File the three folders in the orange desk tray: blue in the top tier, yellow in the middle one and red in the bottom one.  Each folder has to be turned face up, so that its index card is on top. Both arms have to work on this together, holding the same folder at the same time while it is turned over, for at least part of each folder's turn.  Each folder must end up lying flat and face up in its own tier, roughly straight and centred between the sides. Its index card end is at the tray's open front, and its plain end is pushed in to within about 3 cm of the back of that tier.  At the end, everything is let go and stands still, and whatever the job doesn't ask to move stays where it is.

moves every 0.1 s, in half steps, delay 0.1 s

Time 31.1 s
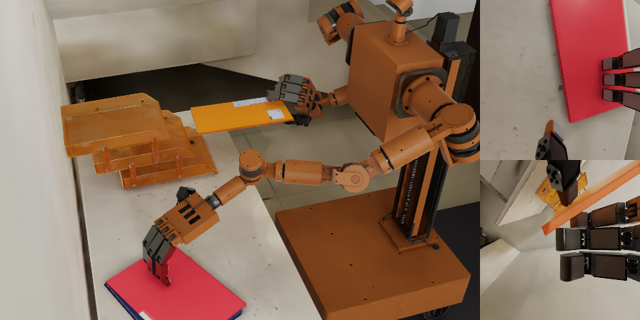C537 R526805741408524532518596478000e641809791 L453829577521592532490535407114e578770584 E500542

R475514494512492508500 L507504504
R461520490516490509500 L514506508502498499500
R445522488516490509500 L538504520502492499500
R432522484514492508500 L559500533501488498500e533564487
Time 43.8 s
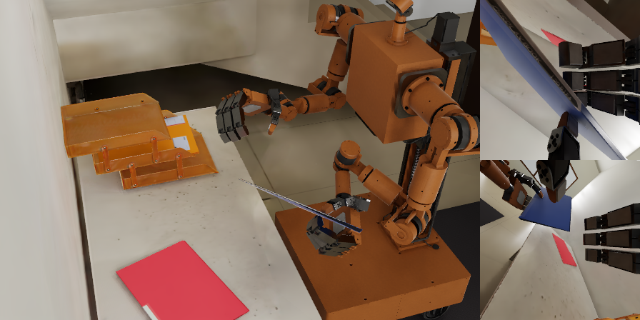C537 R516786659536553423593475526071e597823776 L557798577421438503445568452000e637820594 E500542

R590560450483458466500 L543440580488516553500e524504532
R578558463486466471500 L533462583494512548500e511500553
R567552472485470473500 L526478581497508545500
R547538483488478478500 L512488558499506531500
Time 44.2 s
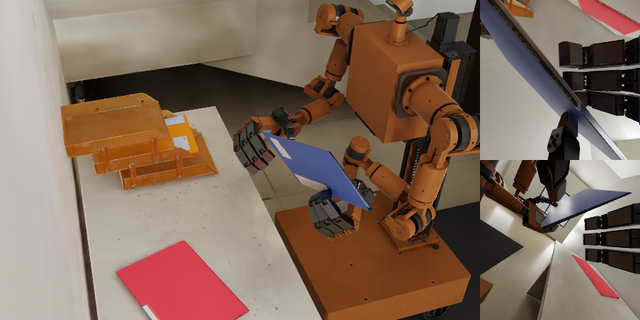C537 R534798649568531433573459555071e595823777 L565787593450415516420538453000e640820599 E500542

R530526490494488486500 L503492539499504518500
R516510496495494494500 L502498520499502510500
L501502504
hold
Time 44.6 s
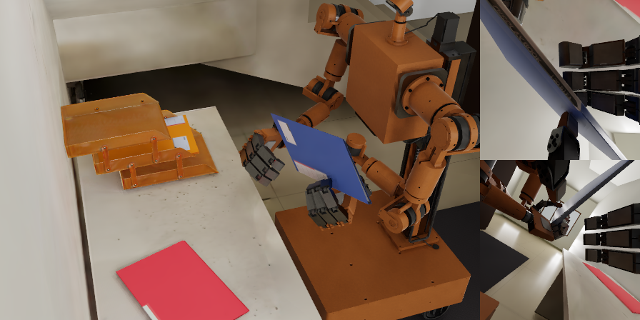C537 R540803647575521438564456563071e594823776 L566785600462409518415527455000e637819605 E500542

hold
hold
R502498492
R505496485
R511488472498496499500
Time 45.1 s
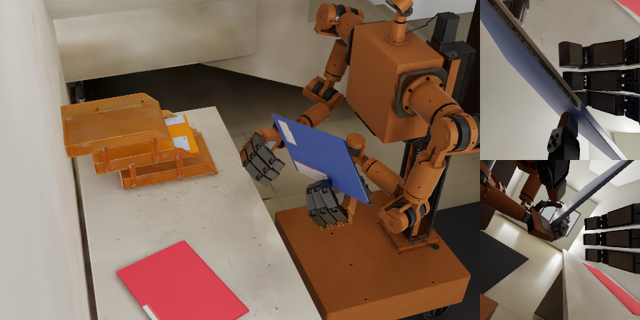C537 R540802646575521438564456563071e594823775 L566785600462409518415526455000e637819605 E500542

R516484461498494499500
R519480458
R519476460
R517478465
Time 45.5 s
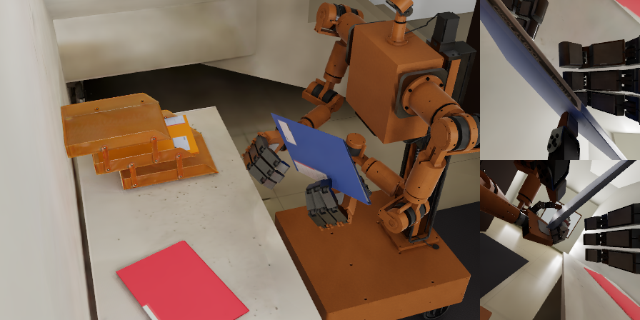C537 R543798639577520439562457565071e594822769 L566785600462409518415527455000e637819604 E500542

R516480469
R511486478
R506488487
R502494494
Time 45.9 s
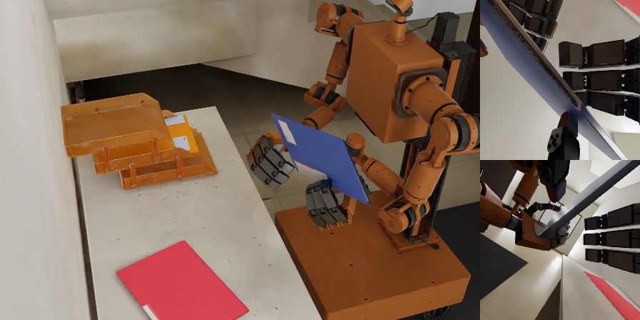C537 R546795633577520440562457565071e595821765 L566785600462409518415527455000e637819604 E500542

hold
hold
hold
R500500500500498500460
R500500500500498500460
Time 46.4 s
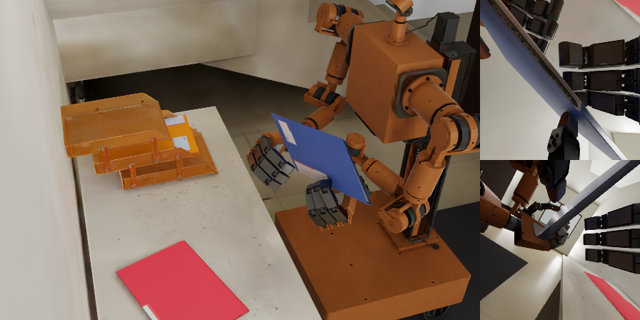C537 R546794632577520440562457565049e595821764 L566785600462409518415527455000e637819604 E500542

R502500499500500500475
R500500500498500499470
hold
hold
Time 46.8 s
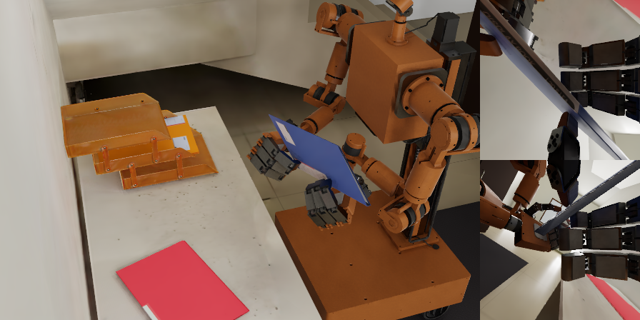C537 R547794632578520440562457566000e595821764 L566785600462409518415527456000e637819604 E500542

hold
hold
hold
R496490505498502506500 L496490505498502506500
R495480511496506511500 L493482508496504511500
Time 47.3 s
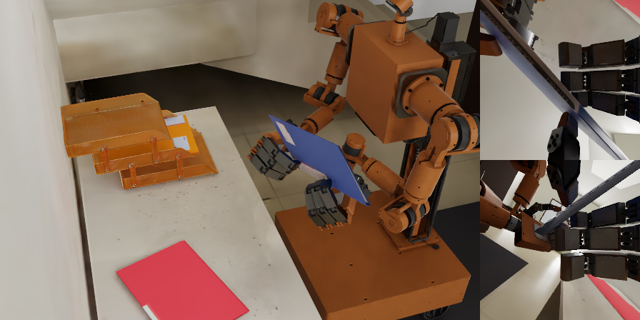C537 R547794632578520440562458566000e595821764 L566785600463409519414526456000e637819604 E500542

R491460522494510521500 L487466517494510521500
R486444531491514531500 L478454525491514531500
R484430539486518540500 L474438530486516540500
R485420543483520543500 L473428534483518543500
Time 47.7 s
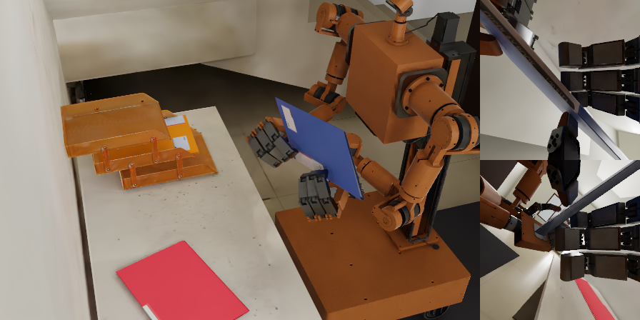C537 R545784637567531432574475562000e595821764 L563777604483405526408506462000e631817603 E500542

R488418545480518544500 L476422537480520544500
R491418543480518544500 L478420537480520544500
R495420543478520544500 L481420536478518544500
R502422542478518544500 L485418535476518543500e427462480
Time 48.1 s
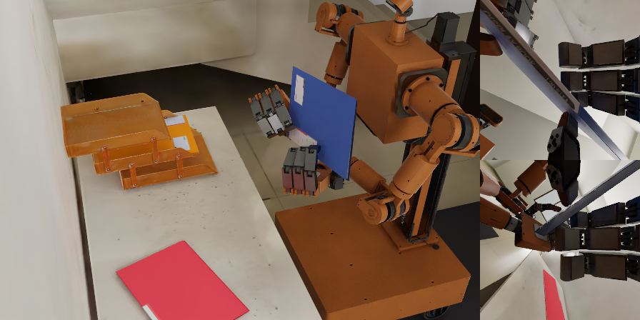C537 R542767646544539419585509551000e592820763 L558761612519410540407471478000e618812601 E500542

R504422541476518543500 L491416537476518543500e425456477
R506424542474520542500 L493414538476518543500
R512424543475520540500 L497412537475520540500
R516426543473518540500e459492492 L503412539473520540500
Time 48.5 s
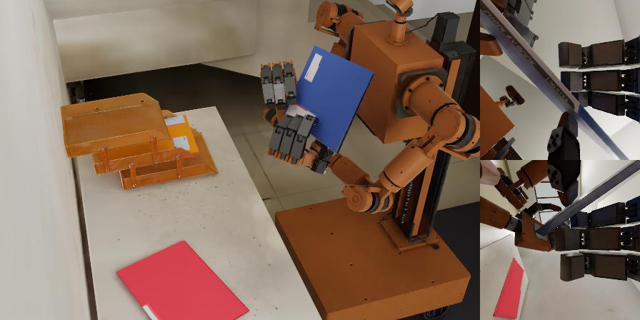C537 R543751655519534408583545533000e587819760 L556743620552430549420440499000e603803597 E500542

R516438536476516537500e456492493 L506422535476516537500
R517444532480514532500 L507432533480514532500
R512462522485510521500 L506452523485510521500
R508476515490506514500 L504468514490506514500
